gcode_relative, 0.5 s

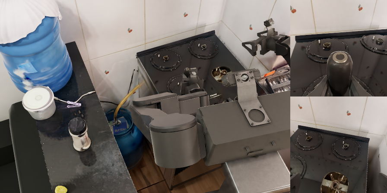R 513 -317 281, 82 39 -41, 43 -91 0, 99. L 519 -39 110, 98 -5 -19, -5 -100 -1, 25. Camera -345 353 1148, 60 -13 -79, -22 -97 -1

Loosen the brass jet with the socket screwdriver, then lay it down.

T2 G91 G1 X0.0 Y0.1 Z2.2 A0.0 B0.0 C0.0 S0.0
